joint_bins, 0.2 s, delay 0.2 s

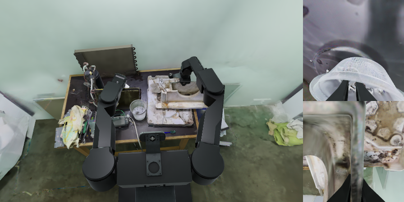R joints -82 19 99 -29 -61 74 55, 584 -232 140, -4 -2 -100, 100 -6 -4, 11. L joints 72 -5 -106 15 -6 -54 7, 643 213 21, 26 9 -96, -91 36 -22, 10. Camera -119 -3 1198, 48 0 -88, -4 -100 -2

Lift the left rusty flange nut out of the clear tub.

124 141 136 86 96 101 154 0 128 127 128 130 129 129 127 0
